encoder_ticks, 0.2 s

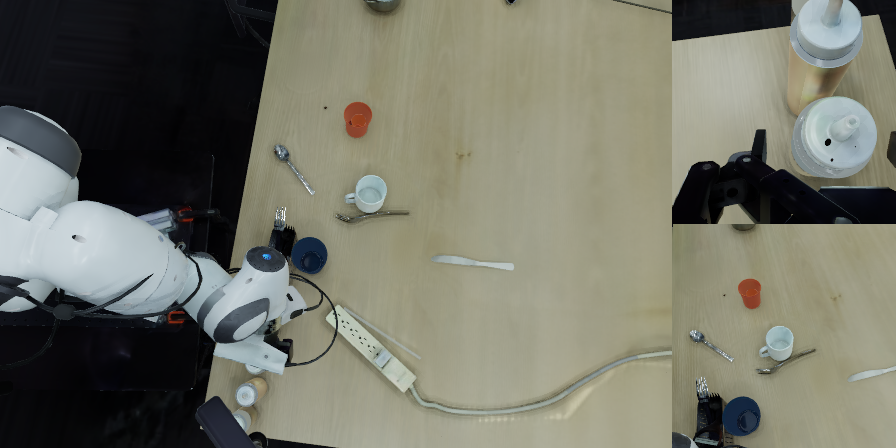R joints -7 15 -13 -150 -70 147 -30, 337 -218 111, -15 -55 -82, -96 27 -1, 87. Camera 513 -163 1166, 0 24 -97, 100 1 0
1969,2213,1897,343,1256,3719,1706,87

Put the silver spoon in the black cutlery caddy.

1979,2165,1919,326,1315,3685,1672,84
